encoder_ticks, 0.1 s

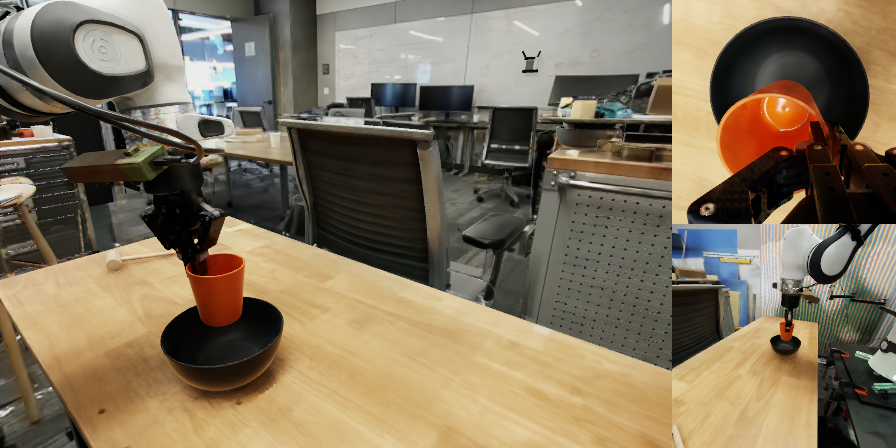R joints -4 -1 8 -144 -12 145 -2, 469 13 155, 4 -14 -99, -26 95 -14, 6. Camera 229 -445 389, 72 60 -33, 64 -77 0
2000,2041,2140,407,1908,3701,2031,6

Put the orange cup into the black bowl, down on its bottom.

1999,2102,2135,406,1870,3754,2067,0
